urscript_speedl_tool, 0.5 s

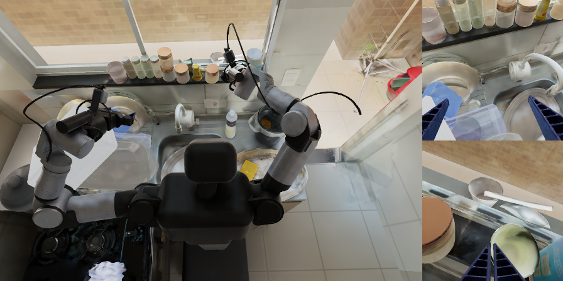R 73 777 816, -22 50 84, 91 -21 36, 6. L -373 697 516, 18 57 80, 97 2 -23, 103. Camera 1296, -2 88 48, 100 2 0

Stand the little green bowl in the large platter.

speedl(in_tool([0.086, 0.009, -0.030, 0.16, 0.47, -0.23]), a=5) # right
rq_move(255) # right
speedl(in_tool([0.000, 0.000, 0.000, 0.00, 0.00, 0.00]), a=5) # left
rq_move(0) # left
